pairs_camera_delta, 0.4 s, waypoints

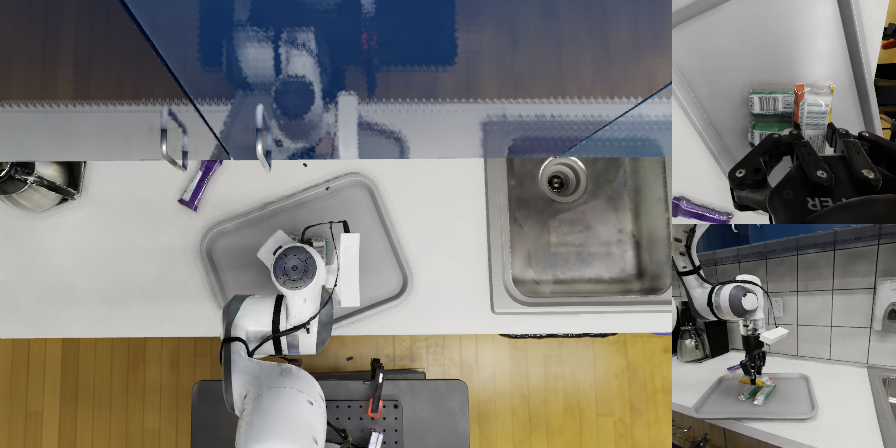R -55 113 1329, 3 13 99, 2 99 -13, 34. Camera 1414, 1 -12 -99

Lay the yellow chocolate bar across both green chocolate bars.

position x=-6 y=+0 z=+32 rotation rx=+0.2 ry=-1.9 rz=+1.4 grip=-34
